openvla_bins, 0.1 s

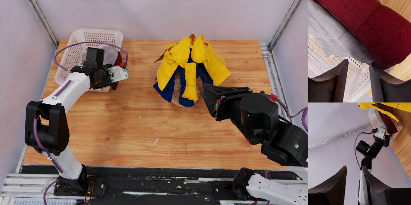R 153 -35 674, -31 -62 72, -4 77 64, 25. L -241 -105 1036, 9 -9 99, 23 97 6, 35. Camera 962, -2 -50 -87

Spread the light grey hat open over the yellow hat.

128 128 128 128 128 128 76 126 128 129 127 129 133 107
